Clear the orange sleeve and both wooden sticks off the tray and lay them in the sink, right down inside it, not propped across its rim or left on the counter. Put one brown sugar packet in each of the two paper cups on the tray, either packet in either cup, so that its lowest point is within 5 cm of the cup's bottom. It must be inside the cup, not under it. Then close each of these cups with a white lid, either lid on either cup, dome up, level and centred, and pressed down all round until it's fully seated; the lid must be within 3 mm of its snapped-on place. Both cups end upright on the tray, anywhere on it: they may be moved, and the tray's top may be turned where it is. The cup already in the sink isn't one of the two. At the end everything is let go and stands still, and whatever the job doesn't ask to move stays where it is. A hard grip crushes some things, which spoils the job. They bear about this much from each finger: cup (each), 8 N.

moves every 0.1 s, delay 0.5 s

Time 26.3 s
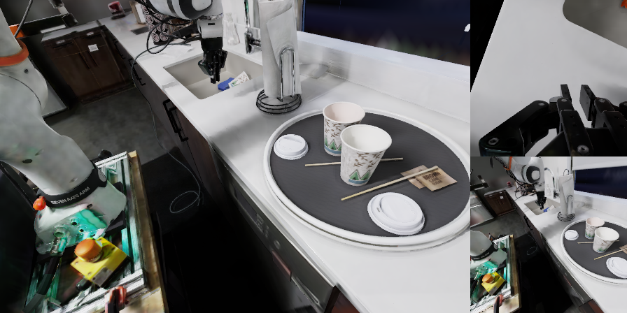C542 R464588449488599506557502582018e411461364

R546486440502484490500
R549488441501484491500
R552490442500483491500
R556492442500483490500
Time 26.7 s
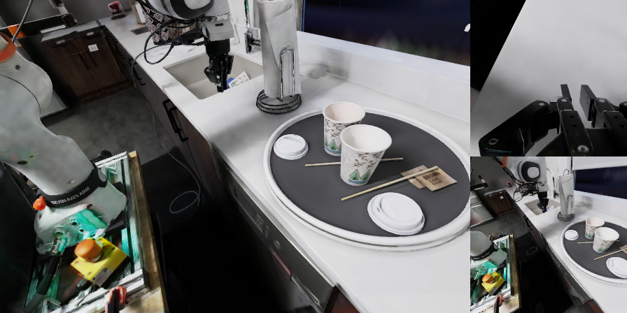C542 R473585424492600503548501588018e402456357

R560495442499482490500
R562497442498482490500
R564499443497482490500
R567502444497482490500
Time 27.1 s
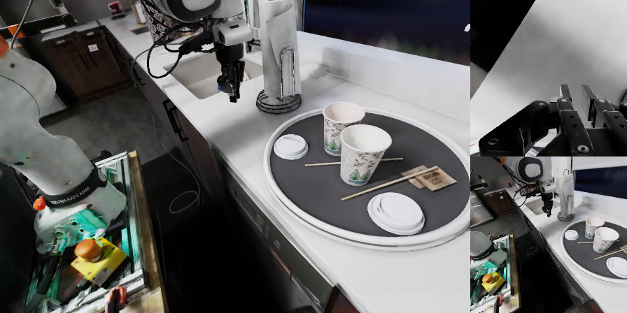C542 R485583401496600502539499592018e399455352

R571505445497482491500
R575507445497482491500
R574514451497483492500
R572520456496484493500
